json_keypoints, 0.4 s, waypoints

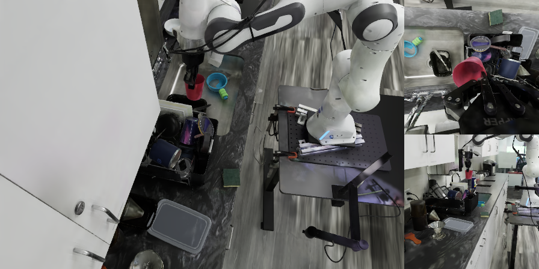R 588 92 362, 4 14 -99, 12 98 15, 5. Camera 472 771 1187, 6 -50 -86, -99 -12 0
{"arm": {"points": [584.0, 75.0, 480.5, 586.8, 80.1, 360.0, 589.8, 104.4, 363.7]}}

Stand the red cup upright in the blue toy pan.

{"arm": {"points": [545.8, -50.0, 424.7, 542.4, -76.5, 307.3, 544.7, -56.8, 304.5]}}
